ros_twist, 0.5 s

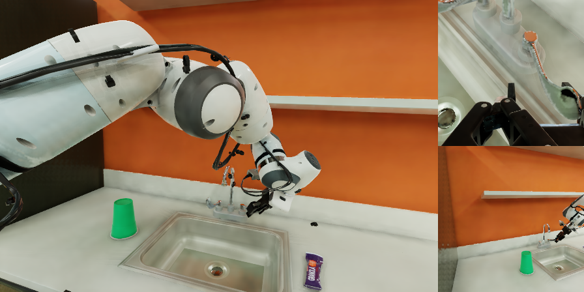R 707 -283 171, 41 50 -76, 77 -64 0, 55. Camera -100 -353 560, 95 27 -16, 28 -96 4

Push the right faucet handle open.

twist: {linear: {x: -0.043, y: 0.044, z: 0.017}, angular: {x: -0.10, y: 0.07, z: 0.18}}
gripper: {position: 0.056}
